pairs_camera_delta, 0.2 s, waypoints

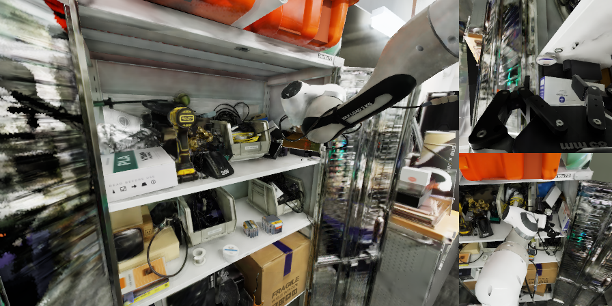R 366 -26 787, 52 49 70, -74 -15 66, 67. Camera 529, 1 -98 -22

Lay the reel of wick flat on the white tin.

position x=-2 y=-2 z=+4 rotation rx=-0.9 ry=-0.8 rz=+0.4 grip=-1
